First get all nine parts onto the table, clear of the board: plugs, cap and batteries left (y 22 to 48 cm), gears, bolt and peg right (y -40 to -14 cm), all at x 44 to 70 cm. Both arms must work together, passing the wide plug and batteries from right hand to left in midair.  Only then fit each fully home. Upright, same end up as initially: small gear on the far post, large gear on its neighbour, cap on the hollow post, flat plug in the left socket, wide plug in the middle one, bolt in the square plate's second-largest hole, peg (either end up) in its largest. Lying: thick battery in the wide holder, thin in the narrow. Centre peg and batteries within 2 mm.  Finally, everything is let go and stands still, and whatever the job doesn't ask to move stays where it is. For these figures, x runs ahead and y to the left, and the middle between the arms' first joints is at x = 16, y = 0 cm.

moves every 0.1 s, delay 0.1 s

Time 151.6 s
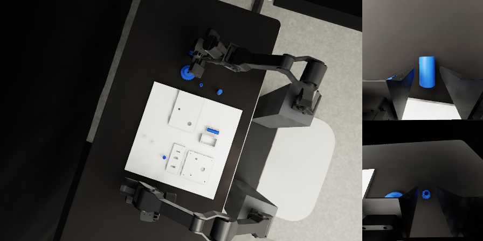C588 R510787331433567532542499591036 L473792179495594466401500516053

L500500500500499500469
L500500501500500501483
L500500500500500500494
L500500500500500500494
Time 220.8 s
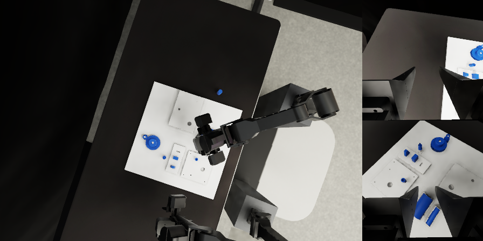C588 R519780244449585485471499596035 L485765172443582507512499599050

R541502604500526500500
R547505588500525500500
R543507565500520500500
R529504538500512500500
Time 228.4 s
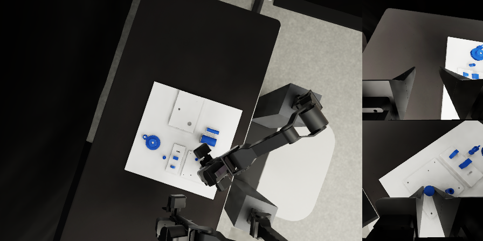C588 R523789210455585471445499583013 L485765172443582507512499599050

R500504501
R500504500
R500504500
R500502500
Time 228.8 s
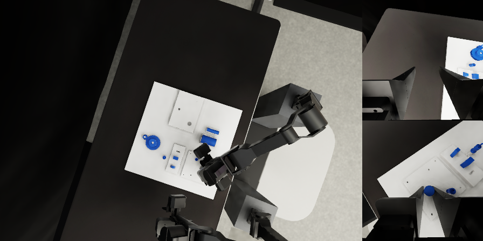C588 R523790210455585471445499583013 L485765172443582507512499599050

R500503501
R500503501
R500500500
hold
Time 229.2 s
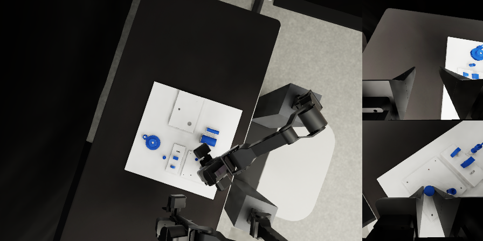C588 R523791210455585471445499583013 L485765172443582507512499599050

hold
hold
hold
R500500500500500500514
R500500500500500500510
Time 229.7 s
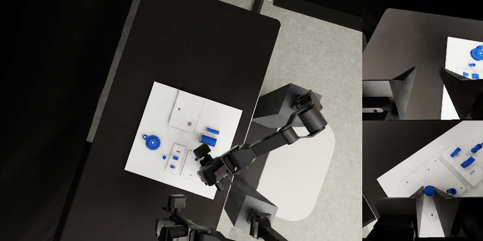C588 R523791210455585471445499583013 L485765172443582507512499599050

R500500500500500500509
hold
hold
hold
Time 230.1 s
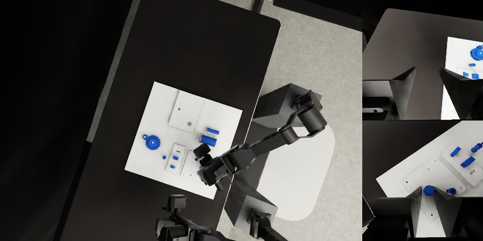C588 R523791210455585472445499583021 L485765172443582507512499599050

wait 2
R500479500
R501458500
R503457507499501501530
R506469515499502501530
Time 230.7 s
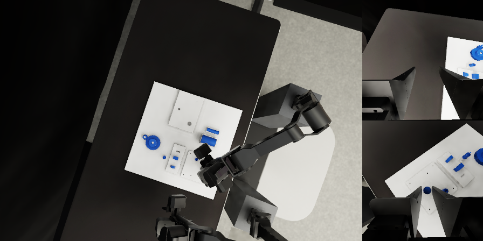C588 R523781210455585472445499583027 L485765172443582507512499599050

R504487513500501500516
R502496505
hold
hold
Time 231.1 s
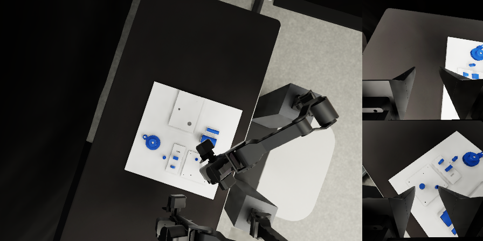C588 R524775214455585472446499584049 L485765172443582507512499599050

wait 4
R500498509
R500491532500503500500
R504485563500506500500
R513480585500507501500
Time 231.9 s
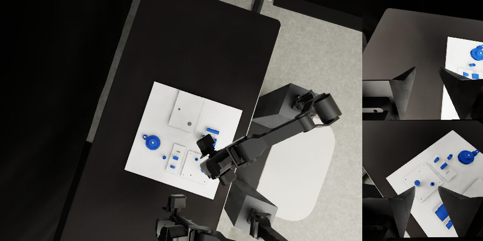C588 R525773222454585473448500585049 L485765172443582507512499599050

R525481594500508501500
R536485592500509501500
R544491580500509502500
R544496564500508502500
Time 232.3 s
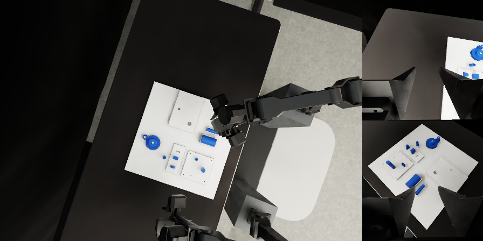C588 R535766258450584478459500591049 L485765172443582507512499599050

R537499545499506502500
R524501525499503502500
R510501509
R502500502
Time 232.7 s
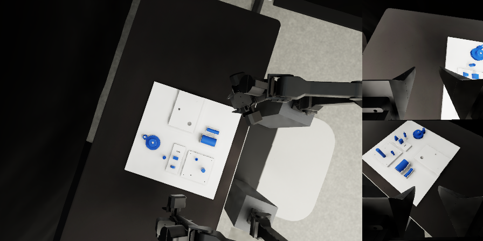C588 R548765274446582480465500594049 L485765172443582507512499599050

hold
hold
hold
hold
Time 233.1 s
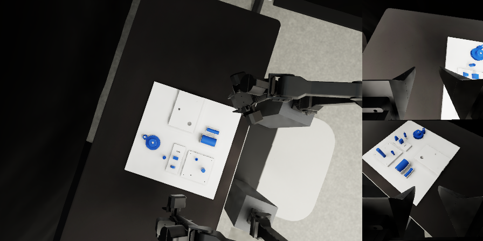C588 R548765274446582480465500594049 L485765172443582507512499599050

hold
hold
hold
hold
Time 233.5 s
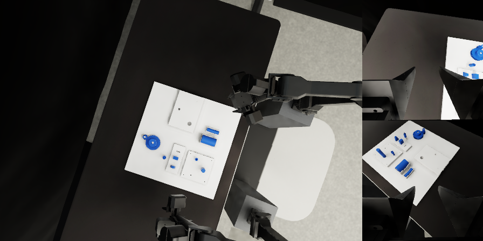C588 R548765274446582480465500594049 L485765172443582507512499599050

hold
hold
hold
hold
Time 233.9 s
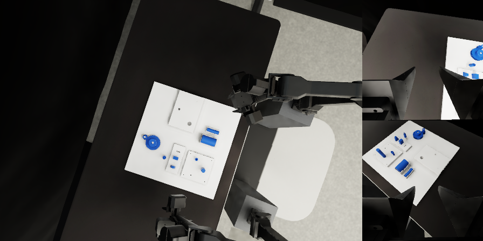C588 R548765274446582480465500594049 L485765172443582507512499599050

done
